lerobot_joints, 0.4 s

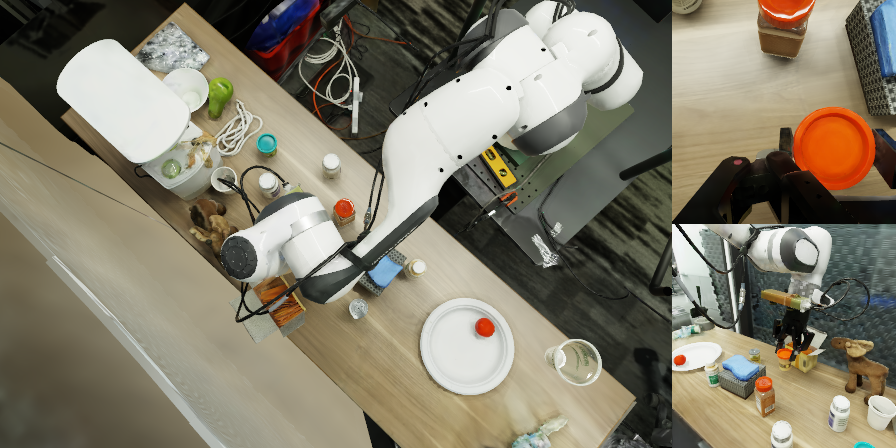R joints 6 38 -14 -81 8 98 -10, 620 -53 126, -35 3 -93, 1 100 3, 51. Camera 677 96 1165, -12 -15 -98, -78 62 0
{"j1.pos": 5.8, "j2.pos": 38.2, "j3.pos": -14.2, "j4.pos": -81.2, "j5.pos": 7.5, "j6.pos": 97.8, "j7.pos": -9.6, "grip.pos": 61}

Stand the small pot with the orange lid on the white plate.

{"j1.pos": 11.8, "j2.pos": 31.2, "j3.pos": -14.0, "j4.pos": -89.4, "j5.pos": 6.2, "j6.pos": 97.6, "j7.pos": -3.4, "grip.pos": 13}
